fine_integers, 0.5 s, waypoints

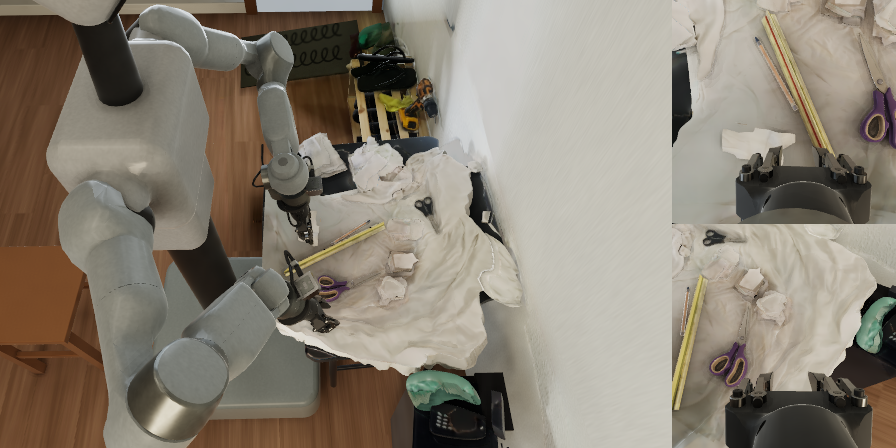R 346 -204 155, 41 22 -88, 47 -88 0, 47. L 287 65 61, 17 1 -98, 10 -100 1, 42. Camera 347 -623 1239, 1 52 -85, 100 -1 0
34600,-20388,15518,-28503,-7084,-7076,4652,28734,6503,6121,-31256,-1565,-2730,4165

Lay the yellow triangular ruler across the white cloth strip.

34598,-20384,15517,-28502,-7080,-7077,4712,32888,4606,5923,-30183,-6955,-2736,4186
